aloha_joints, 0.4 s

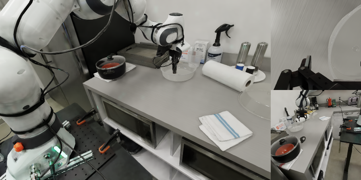R joints 6 56 -10 -77 18 140 47, 775 -4 112, 16 8 -98, 84 51 18, 83. Camera 36 -470 562, 52 64 -56, 71 -69 -12
[0.106, 0.969, -0.176, -1.341, 0.320, 2.445, 0.820, 0.99]

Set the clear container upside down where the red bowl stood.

[0.070, 1.031, -0.162, -1.252, 0.326, 2.416, 0.800, 0.99]
